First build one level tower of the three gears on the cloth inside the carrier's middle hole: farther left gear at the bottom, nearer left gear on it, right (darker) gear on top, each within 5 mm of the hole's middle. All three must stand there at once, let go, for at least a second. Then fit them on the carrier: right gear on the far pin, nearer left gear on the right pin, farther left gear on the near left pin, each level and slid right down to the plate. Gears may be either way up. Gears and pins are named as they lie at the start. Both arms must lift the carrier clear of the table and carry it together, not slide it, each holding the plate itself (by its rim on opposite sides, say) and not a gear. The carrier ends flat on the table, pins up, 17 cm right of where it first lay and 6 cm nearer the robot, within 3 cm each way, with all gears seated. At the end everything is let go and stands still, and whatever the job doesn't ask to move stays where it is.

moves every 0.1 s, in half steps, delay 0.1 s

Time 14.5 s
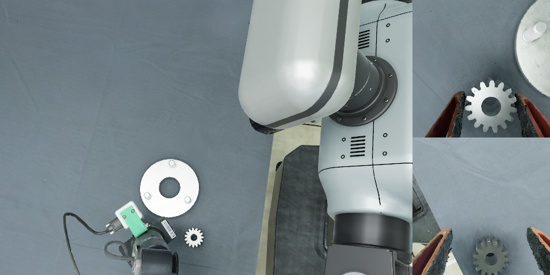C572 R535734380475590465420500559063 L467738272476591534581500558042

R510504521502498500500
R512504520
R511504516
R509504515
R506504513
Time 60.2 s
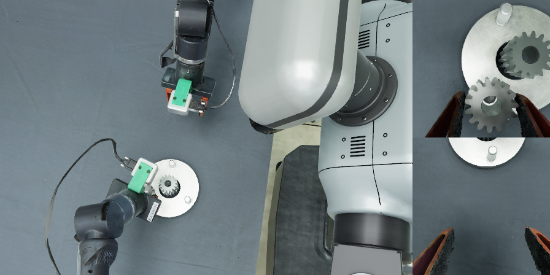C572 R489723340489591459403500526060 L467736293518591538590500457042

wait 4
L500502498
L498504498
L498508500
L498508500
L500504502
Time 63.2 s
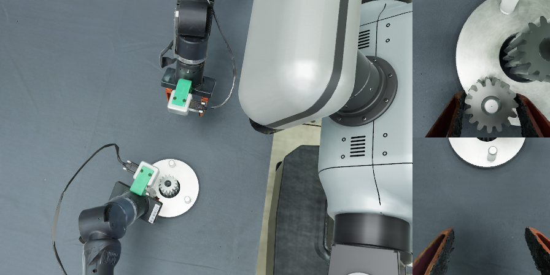C572 R489723340489591459403500526060 L467744294519591538590499457042

L500502500500500500514
L502502498500500500510
L506500497
L504498497
L501498496
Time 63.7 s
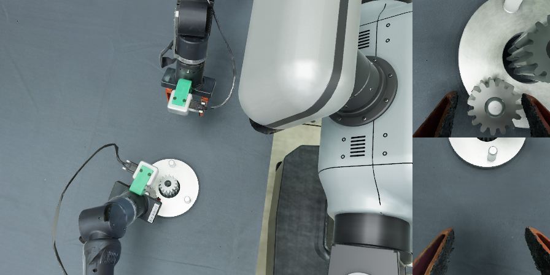C572 R489723340489591459403500526060 L466744294518591538590500457055

hold
L500480498
L499462496
L503452479500504500500
L506450464498508502500
L517468442498512500500
L525482431500518500500
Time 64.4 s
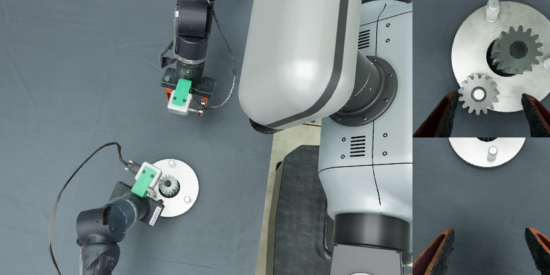C572 R489723340489591459403500526060 L469736291521590537588500452055

L526494427498516500500
L528494426498516498500
L532492426498520498500
L530494424498518498500
L524484429498516498500
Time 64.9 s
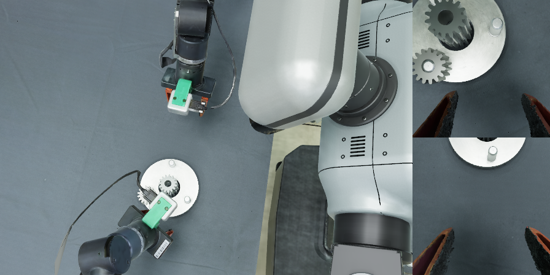C572 R489723340489591459403500526060 L476733275527591533577501436055

L517472432498516500500
L508448438498520500500
L498430440498522502500
L492450465500512502500
L491480485
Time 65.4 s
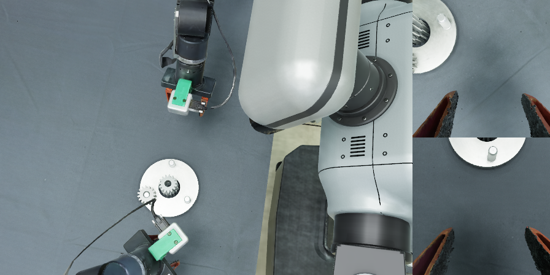C572 R489723340489591459403500526060 L480724261533590527563500422055

L497496496
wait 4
R494504491
R480512467
R466522433502500498500
R460528397
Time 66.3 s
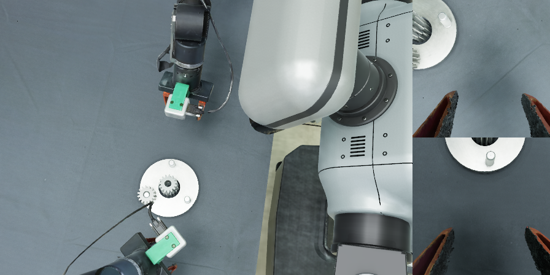C572 R487725336489591459404500526060 L480722260533590527563500422055

R462528371500500500500
R472524359
R483518361
R492512380498498500500
R498506419
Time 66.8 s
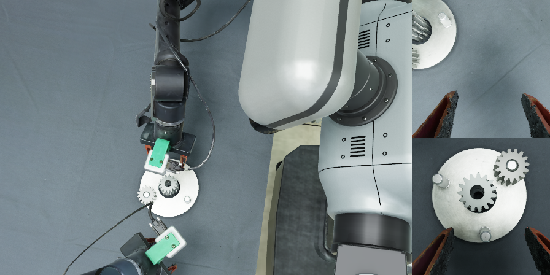C572 R479731308489591460404500528060 L480722260533590527563500422055

R504502461
R499502492
R496502503
R496502503
hold
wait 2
